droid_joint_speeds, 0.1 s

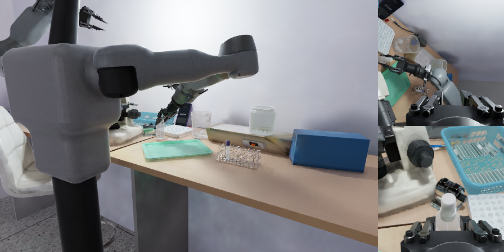R joints 38 43 -79 99 75 -26 -29, 504 35 81, 13 71 -69, 98 -18 0, 40. L joints 115 14 -137 -90 126 34 -87, 369 231 541, 32 -86 -41, 8 -40 91, 32. Camera -453 -680 336, 85 48 -22, 49 -87 0

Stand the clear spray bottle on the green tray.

[0.15, -0.04, 0.06, 0.02, 0.08, -0.16, -0.11, 1.00, 0.00, 0.00, 0.00, 0.00, 0.00, 0.00, 0.00, 0.64]
